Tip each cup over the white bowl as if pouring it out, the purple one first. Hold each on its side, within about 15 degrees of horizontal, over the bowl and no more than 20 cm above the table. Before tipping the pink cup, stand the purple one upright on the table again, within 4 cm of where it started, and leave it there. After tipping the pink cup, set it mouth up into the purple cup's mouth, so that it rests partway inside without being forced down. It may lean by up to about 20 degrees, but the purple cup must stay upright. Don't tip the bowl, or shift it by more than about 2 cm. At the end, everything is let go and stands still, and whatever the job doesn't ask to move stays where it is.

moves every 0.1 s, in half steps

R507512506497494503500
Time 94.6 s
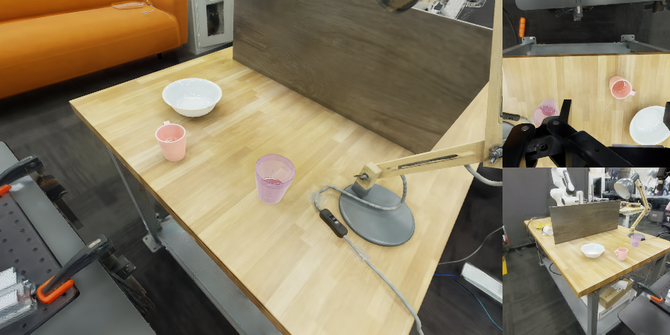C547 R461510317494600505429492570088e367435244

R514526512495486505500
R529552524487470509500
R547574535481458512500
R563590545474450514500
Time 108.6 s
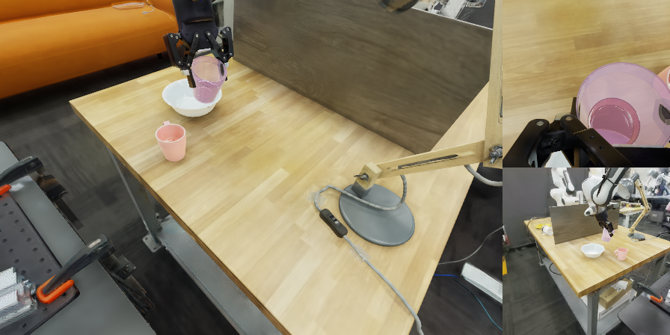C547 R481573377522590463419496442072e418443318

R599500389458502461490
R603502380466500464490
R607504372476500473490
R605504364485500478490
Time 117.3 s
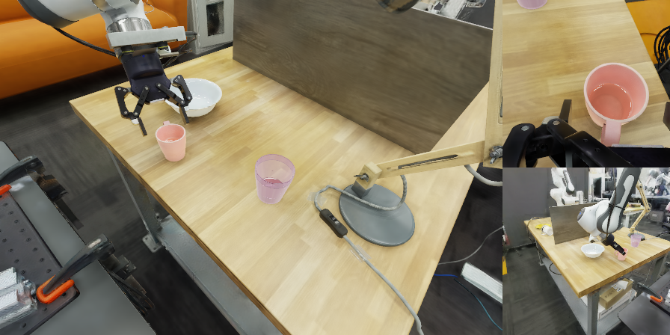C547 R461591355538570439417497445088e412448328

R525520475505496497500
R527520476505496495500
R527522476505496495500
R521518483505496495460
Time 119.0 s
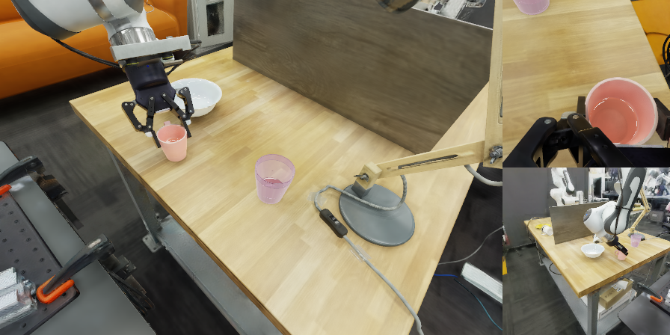C547 R465593351540571442418500443063e413447326

R494438499
R493416502
R495414503
R494422500
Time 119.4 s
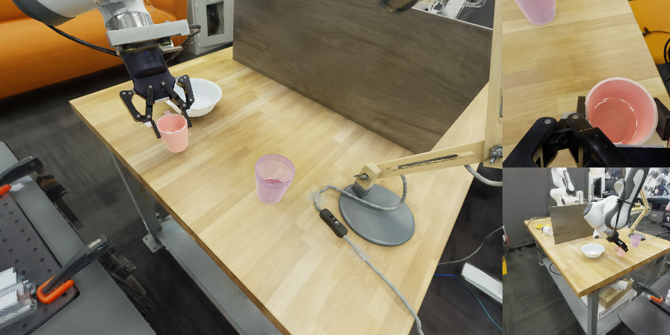C547 R466586352541572444418503443063e412443322

R491442496493500502490
R487462493493500504490
R484474492491500504490
R483480494490500506490
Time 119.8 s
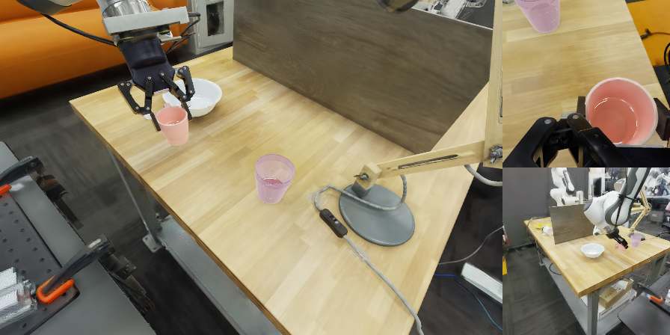C547 R466583352542572444418504443063e411441320

R485480494490500506490
R484480496493500504490
R488482499495500503490
R493486502
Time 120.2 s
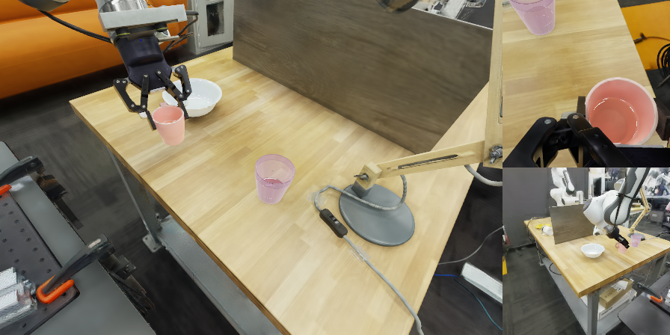C547 R465581351541571442418501443063e410441319

R497492503
hold
hold
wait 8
R501498521
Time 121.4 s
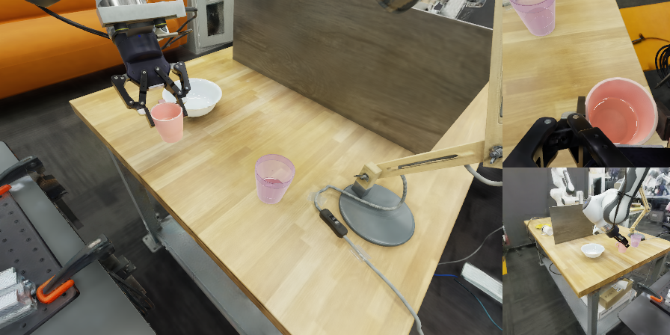C547 R464580352540571442418500443063e409440319

R502490540501500502490
R503478583505500505490
R506468615507500506490
R507466642517500513490
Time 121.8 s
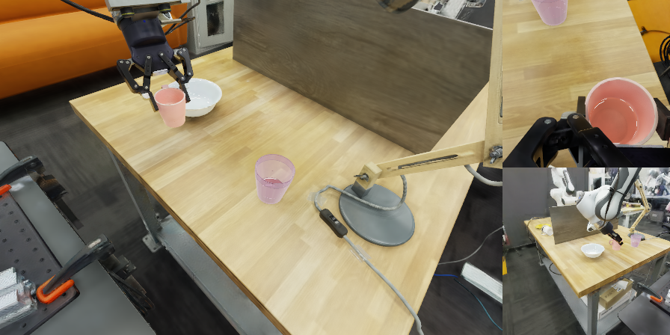C547 R464576364539574445418501443063e410441320

R508470655524500519490
R509482645536500528490
R512494631545500534490
R514506613554500539490
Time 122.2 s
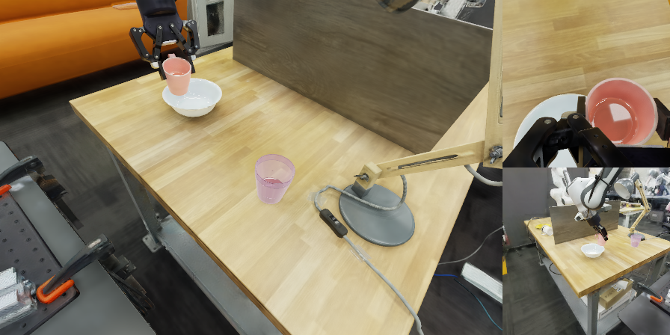C547 R464572385527587460417499444063e412443321

R514510599560498540490
R512512583564498541490
R507508570566498542490
R500504549566498542490
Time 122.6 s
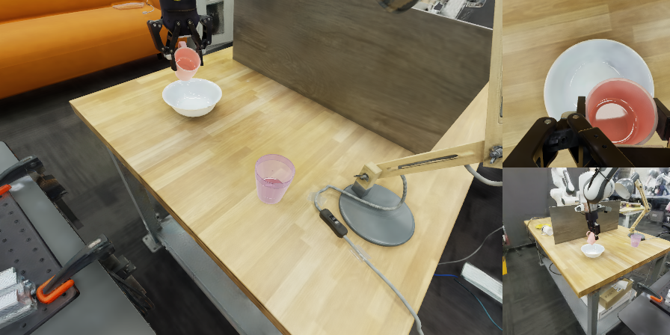C547 R465574400504599490417498444063e419443317

R498502532566498540490
R497498514567498538490
R498496500567500538490
R499496489565500535490
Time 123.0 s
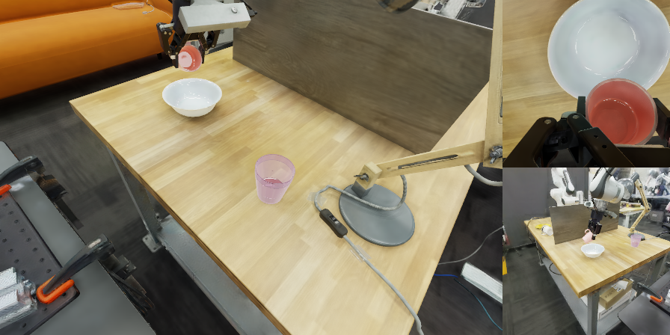C547 R464574405479595525418496443063e428443309

R502500486563500535490
R503506488557500529490
R504510493549502525490
R499514496538500520490
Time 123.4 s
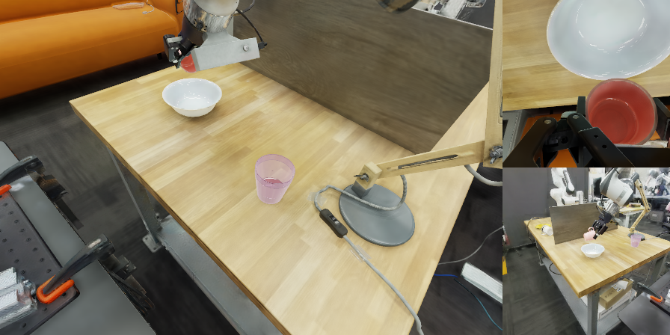C547 R465573404464578551417499444063e439445300

R494512499529500516490
R492510498516498510490
R494506500507498504490
R496502501
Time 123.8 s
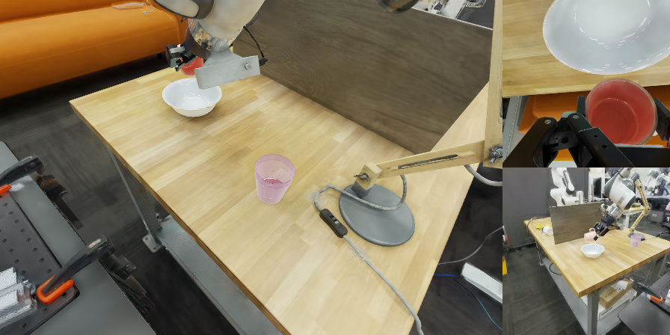C547 R465574404459571558418499443063e444448296

R496500501
R497502497
R500504494
R500504492
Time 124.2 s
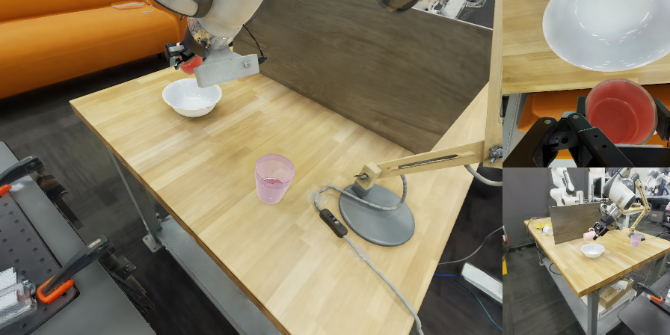C547 R464574404459570558418500443063e444448296

R500506492
R500506492
R500506494
R500504494
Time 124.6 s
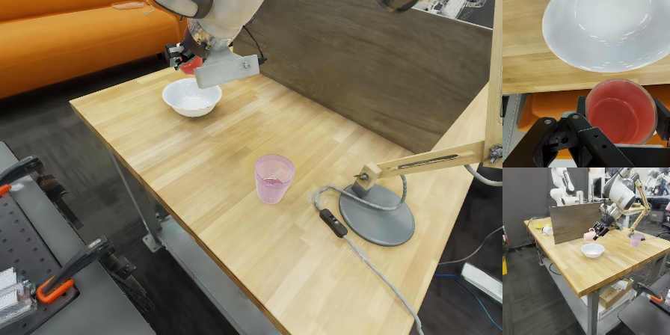C547 R464574404459570558418500443063e444448296

R501504496
hold
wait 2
R502500499491500494490
R502500499485500488490
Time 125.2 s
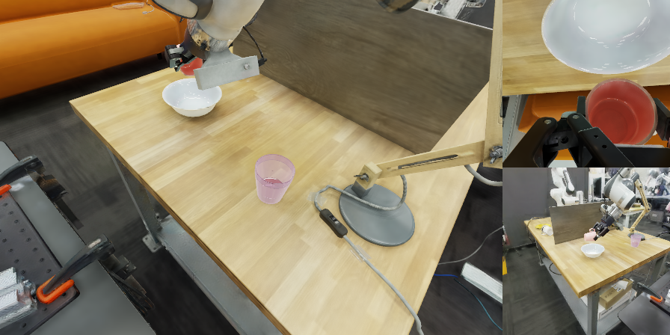C547 R465575404460571558418500443063e444447297

R500500498467498477490
R499496498453498467490
R499488498441498458490
R500478500436500453490
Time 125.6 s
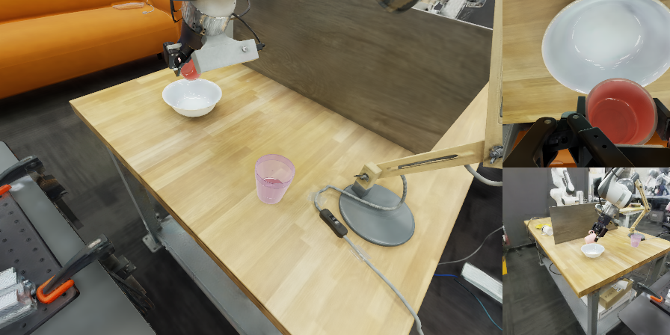C547 R464577402469587539420499440063e436445304

R508472492435500448490
R517472484437500449490
R527476466439500449490
R538480450438498451490
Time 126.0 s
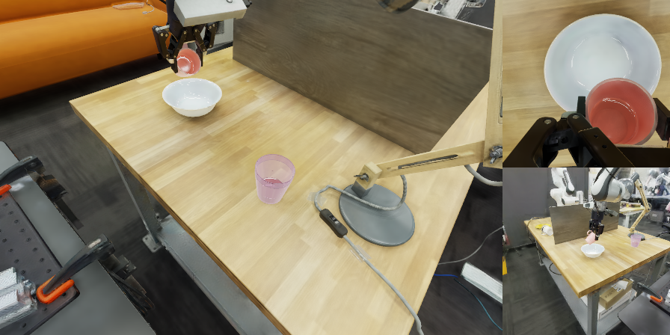C547 R465575399493599507422499437063e423441311

R547480436439498449490
R556480428441496448490
R559478422444494446490
R560476420445494447490
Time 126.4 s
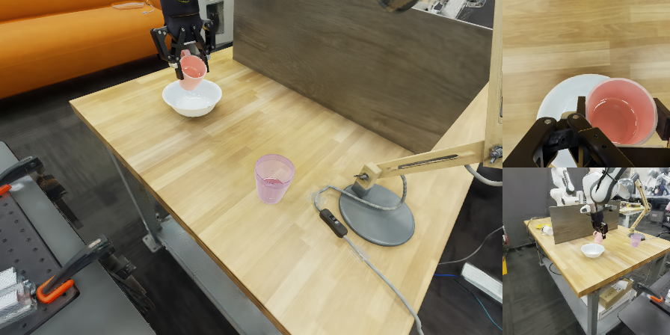C547 R472574387517596477426497433063e417441315

R566476412450490446490
R571476407452488446490
R578478390461484451490
R581482376470482457490
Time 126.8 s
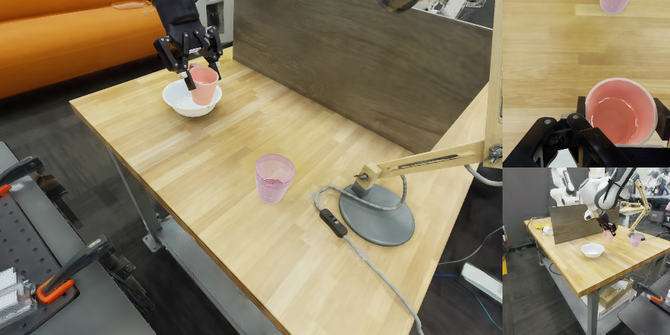C547 R482571372541581458431497427063e414440317

R582482364481478468490
R580476355489476477490
R569472369498476483490
R557472382503478488490
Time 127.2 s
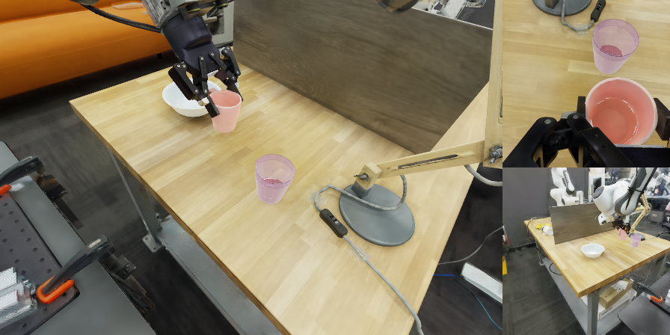C547 R495570351554571456440496420063e415437311

R537474412506484491490
R524478440508486494490
R509482471508492494490
R504486493508494494490
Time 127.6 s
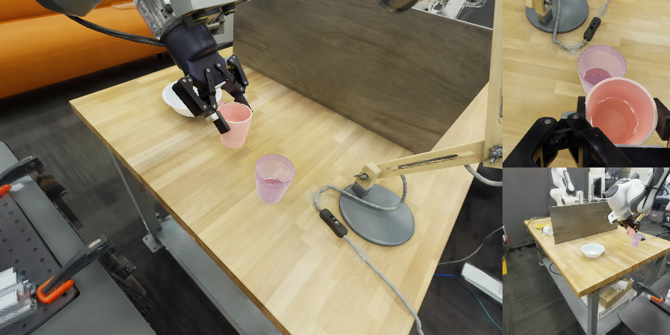C547 R499569340557571459445496417063e414434304

R501488502506496493490
R504490507506498493490
R504490507506498493490
R506490508506498493490
